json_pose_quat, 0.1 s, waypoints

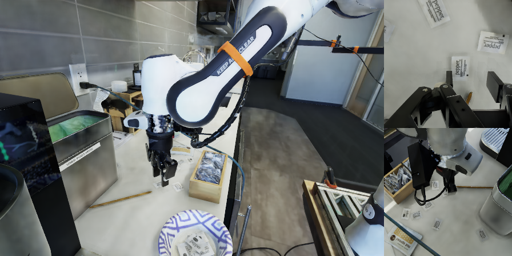R 595 67 33, 1 -1 -100, -84 54 -1, 49. Camera 377 469 400, 28 -87 -40, -94 -33 6
{"arm": {"position": [0.595, 0.067, 0.033], "rotation": [0.002, -0.480, 0.877, -0.004], "gripper": 0.049}}

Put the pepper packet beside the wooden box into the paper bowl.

{"arm": {"position": [0.602, 0.059, 0.014], "rotation": [-0.004, -0.490, 0.871, 0.001]}}
